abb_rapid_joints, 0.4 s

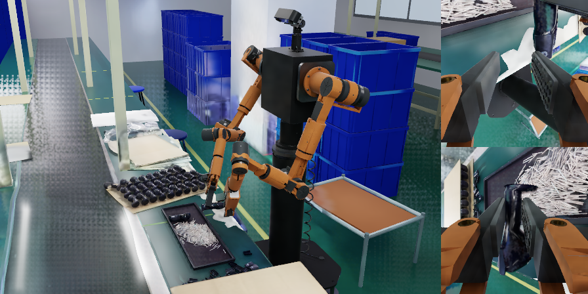R joints 129 -102 -131 -72 29 58 56, 455 191 110, 42 66 -63, -2 -69 -73, 16. L joints -108 -94 85 -106 -42 125 -7, 405 259 109, -10 -62 -78, -20 -75 63, 32. Camera 940 1679 915, -32 -88 -34, -94 34 0
T_ROB_R: MoveAbsJ [129.1,-101.9,-131.2,-72.0,29.0,58.3,56.1], vmax, fine, tool0;
T_ROB_R: g_MoveTo 16.3;
T_ROB_L: MoveAbsJ [-108.0,-93.6,84.6,-106.0,-41.6,125.4,-6.6], vmax, fine, tool0;
T_ROB_L: g_MoveTo 32.4;

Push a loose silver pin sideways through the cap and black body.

T_ROB_R: MoveAbsJ [129.4,-102.0,-131.2,-71.9,29.2,58.4,55.9], vmax, fine, tool0;
T_ROB_R: g_MoveTo 0.0;
T_ROB_L: MoveAbsJ [-108.2,-87.0,105.0,-102.4,-20.9,118.4,-21.1], vmax, fine, tool0;
T_ROB_L: g_MoveTo 34.2;
